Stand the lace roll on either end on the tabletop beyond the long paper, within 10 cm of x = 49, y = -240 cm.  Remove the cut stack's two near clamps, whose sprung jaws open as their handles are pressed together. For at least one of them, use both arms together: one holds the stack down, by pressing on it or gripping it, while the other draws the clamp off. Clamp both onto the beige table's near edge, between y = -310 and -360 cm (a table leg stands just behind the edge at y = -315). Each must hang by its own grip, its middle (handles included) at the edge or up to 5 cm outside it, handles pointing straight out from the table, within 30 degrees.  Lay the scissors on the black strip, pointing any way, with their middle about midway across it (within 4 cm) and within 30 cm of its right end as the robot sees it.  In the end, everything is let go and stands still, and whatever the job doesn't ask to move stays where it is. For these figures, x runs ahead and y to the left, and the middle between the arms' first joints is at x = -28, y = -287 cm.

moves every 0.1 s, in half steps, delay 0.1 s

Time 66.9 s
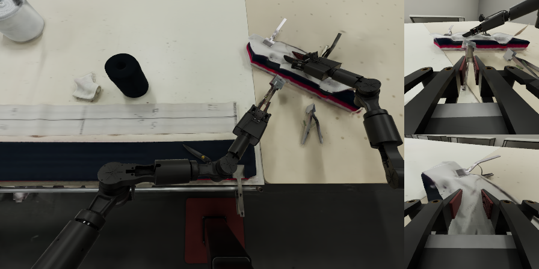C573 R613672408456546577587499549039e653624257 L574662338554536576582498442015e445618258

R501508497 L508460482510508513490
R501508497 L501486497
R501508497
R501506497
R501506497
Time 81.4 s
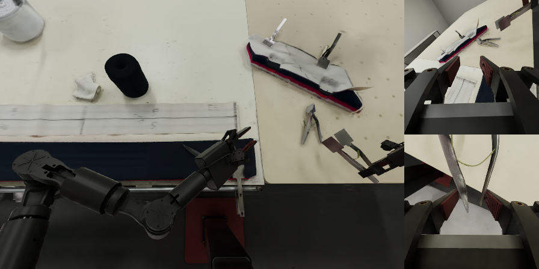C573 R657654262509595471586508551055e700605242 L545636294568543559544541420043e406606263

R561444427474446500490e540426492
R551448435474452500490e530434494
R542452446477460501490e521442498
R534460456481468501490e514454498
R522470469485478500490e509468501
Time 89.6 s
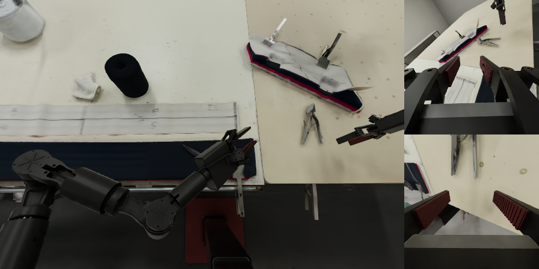C573 R646669294460589480591541503086e700608238 L545636294568543559544541420043e406606263

R457552574507516460500e435502564
R458536582514512460500e431492568
R462516585519510462500e435484562
R468502580521508467500e443482552
R474492567519504477500e456482540
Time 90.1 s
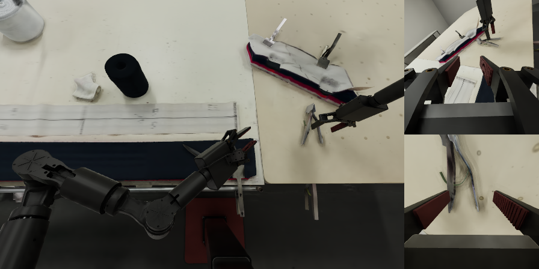C573 R638680314492599493599507489086e685607253 L545636294568543559544541420043e406606263

R483490542512502486500e473488524
R492494516505500496500e489494509
R497498503
hold
hold
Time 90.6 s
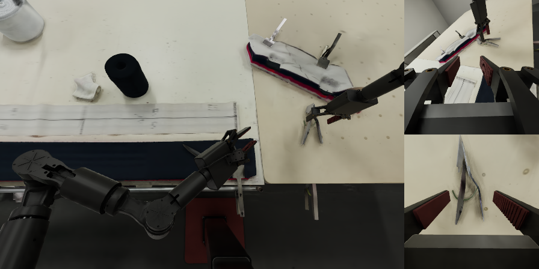C573 R634678321500600500599500488086e680605257 L545636294568543559544541420043e406606263

hold
R497512482e509508490
R487540438502498499500e529528464
R482562399502494499500e542540446
R485552407500494500500e535532453
R496528450e516514476
R500506489
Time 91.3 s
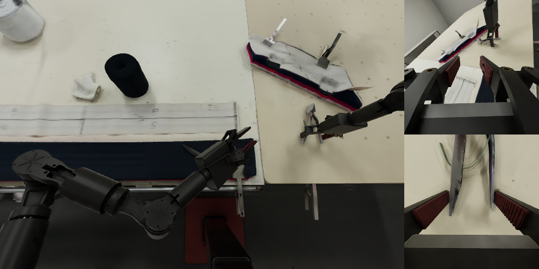C573 R631689305500600501599500490086e686611249 L545636294568543559544541420043e406606263

hold
hold
hold
R500492500500498500460
R500484500500500500460
R500480500500502500460
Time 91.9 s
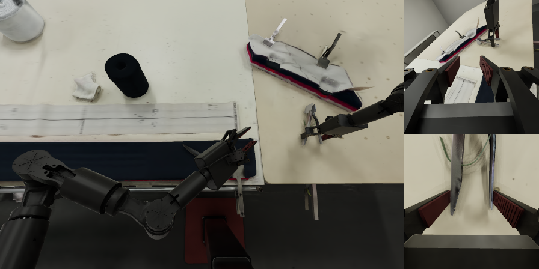C573 R631687304500600501600500491074e687611249 L545636294568543559544541420043e406606263

R500482500500500500460
R501482502500500500460
R501482502500500500460
R501460491500500500460
R503440481499500503460
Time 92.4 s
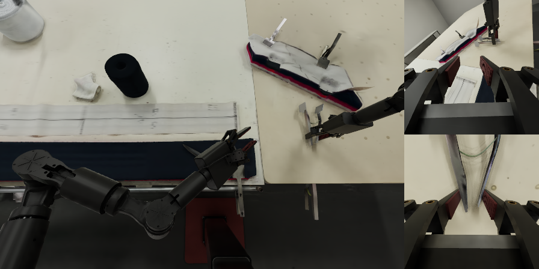C573 R631683303500600500600500490046e688609249 L545636294568543559544541420043e406606263

R508438456500498511490
R513440432502500514490
R520446418502498514490
R519448416502498514490
R516472450501500508490
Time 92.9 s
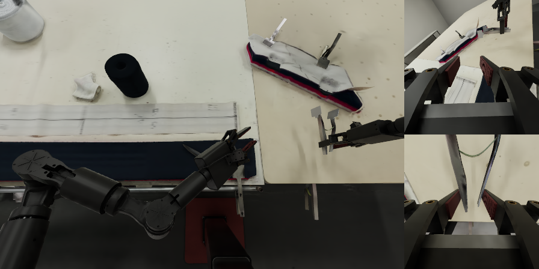C573 R632667289488599501599512491046e700604242 L545636294568543559544541420043e406606263

R509494485
hold
hold
hold
R508502492497498499490e501500497
R534508473492494497490e509502485
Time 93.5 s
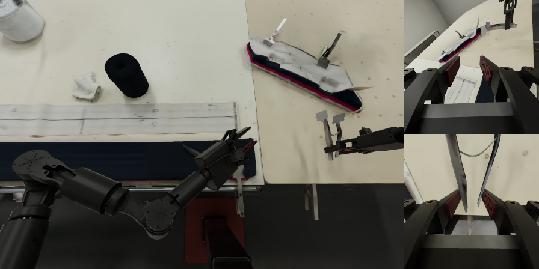C573 R634664284486599501599514492046e704604236 L545636294568543559544541420043e406606263

R568514446486486493490e519506468
R598516418478482490490e528506452
R618512393471478488490e534502441
R629504373468474490490e538496430
R632488365466472492490e540488425
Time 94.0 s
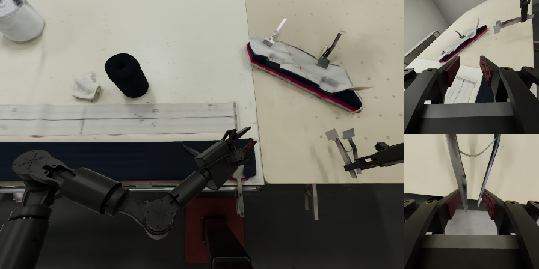C573 R656667264495598482599506509046e710604226 L545636294568543559544541420043e406606263

R632472359465472493490e538480424
R617458365464472497490e534474430
R602450375467476499490e529472438
R583448396472480501490e523472447
R562456420477486501490e518476460
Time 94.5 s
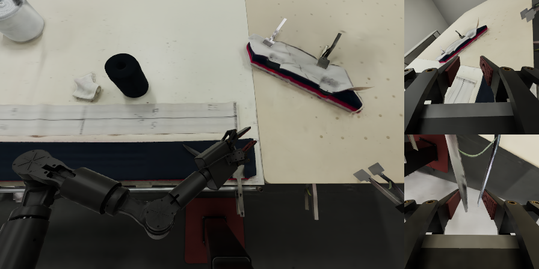C573 R686658231507588453594511533046e719600209 L545636294568543559544541420043e406606263

R536472451487492499490e510484476
R514488481e504494490
R503498497
hold
hold
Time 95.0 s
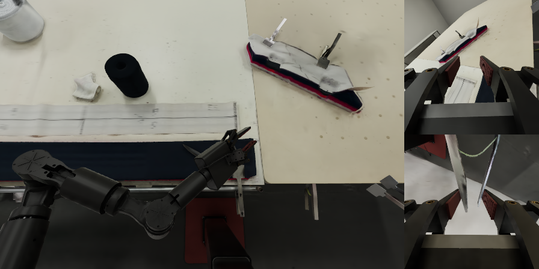C573 R693653222509584447592514538046e721597204 L545636294568543559544541420043e406606263

hold
R497502497498502505490e498502496
R485508489494504516490e497510488
R471518477487506527490e495518478
R457526470484510539490e493528468
R444530465483516553490e489536457
R433532465484522561490e486542450
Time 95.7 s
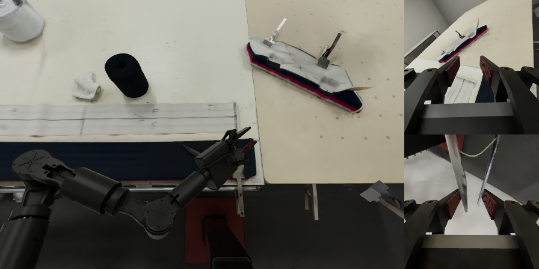C573 R686657217487578439587539532046e719601199 L545636294568543559544541420043e406606263

R428536467484526567490e480546446
R426538472488532570490e474550443
R427542474492538568490e468552438
R431546479499542565490e463550437
R434550482501548560490e457550438
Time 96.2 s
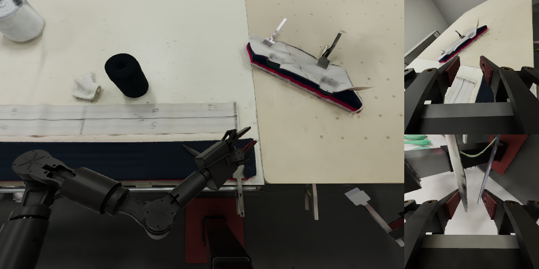C573 R668667210431547445551585509046e713613185 L545636294568543559544541420043e406606263

R440554481502548551490e455546443
R445560477502548542490e453544448
R450562473501546534490e454538452
R457560470502542525490e457532459
R464556470501538519490e460528467
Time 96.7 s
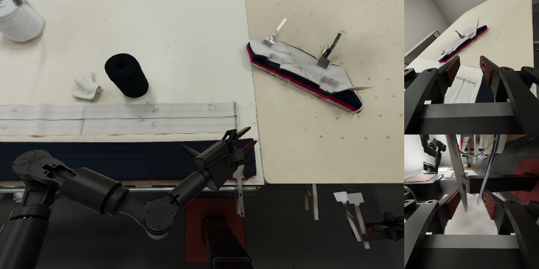C573 R654682204403514482515599501046e702624171 L545636294568543559544541420043e406606263

R469546472499528513490e466522475
R475536476499520507490e473516483
R485522485499512503490e484508487
R493508494e494504496
R499500498
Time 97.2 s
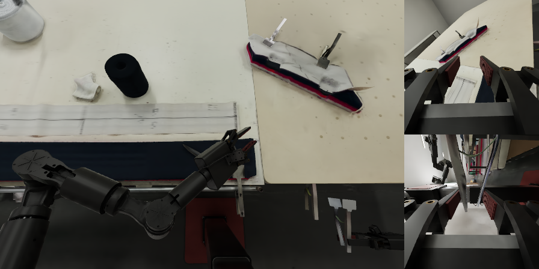C573 R647692198400506501506600499046e695629166 L545636294568543559544541420043e406606263

hold
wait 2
R495504541e499512524
R482508629e495532578
R468500695e492540616
R471490670e492530601
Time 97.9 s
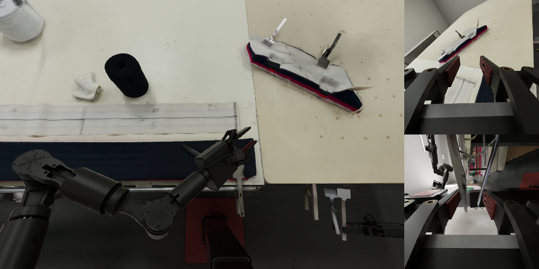C573 R645693214400506501506600497046e695632173 L545636294568543559544541420043e406606263

R484490580e495514552
R497498519
hold
hold
hold
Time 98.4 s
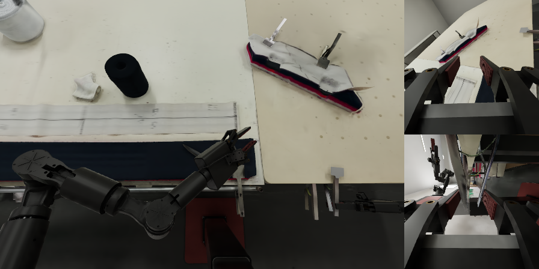C573 R643692231400506501506600500046e694635185 L545636294568543559544541420043e406606263

hold
R498504501500500500540
R498510501500500500540
R496514502500500500536
R496514500498500501516
R498514501
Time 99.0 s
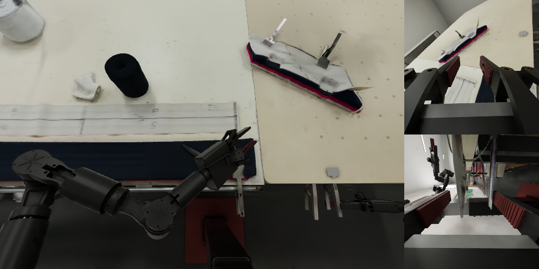C573 R642693231400506502506600500084e693636186 L545636294568543559544541420043e406606263

R500516500
R512510502
R522504502
R539484501
R555464501
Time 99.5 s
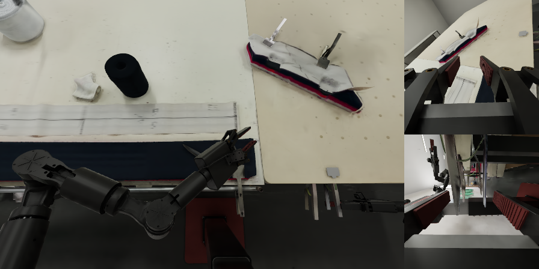C573 R645695231400505501505600500085e693636191 L545636294568543559544541420043e406606263

R546442501
R533426501
R520416496
R511412495
R507412497
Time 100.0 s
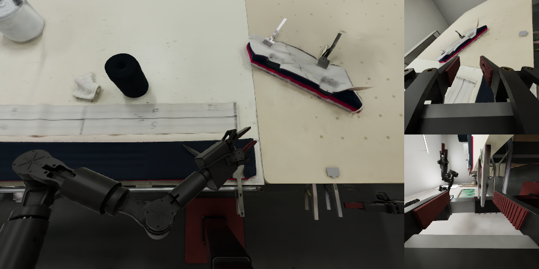C573 R653677231400505501505600498085e700629183 L545636294568543559544541420043e406606263

R509412496
R506450498
R501486497
hold
hold
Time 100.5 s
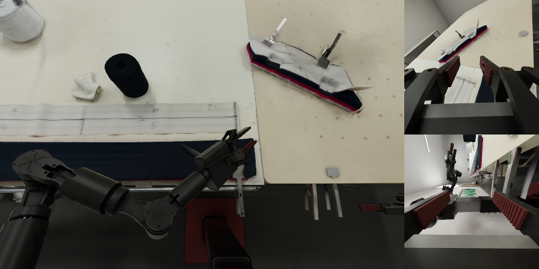C573 R655664231400506501506600500085e704622174 L545636294568543559544541420043e406606263

hold
hold
hold
hold
hold
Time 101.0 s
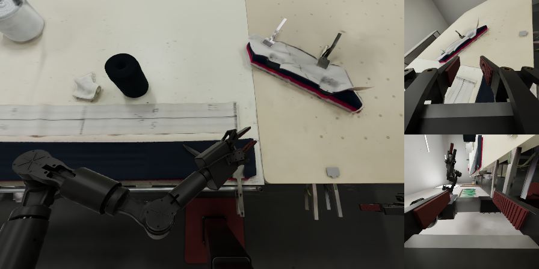C573 R655664231400506501506600500085e704622174 L545636294568543559544541420043e406606263

hold
hold
hold
hold
hold
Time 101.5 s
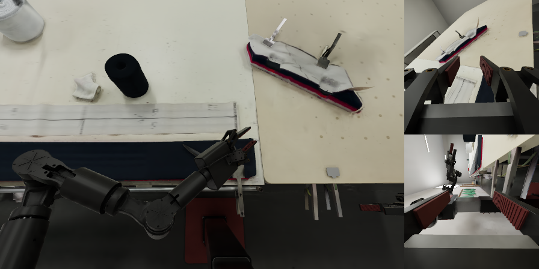C573 R655664231400506501506600500085e705622174 L545636294568543559544541420043e406606263

hold
hold
hold
hold
hold
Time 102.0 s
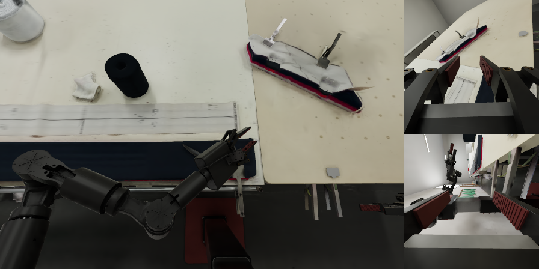C573 R655664231400506501506600500085e705622174 L545636294568543559544541420043e406606263

done
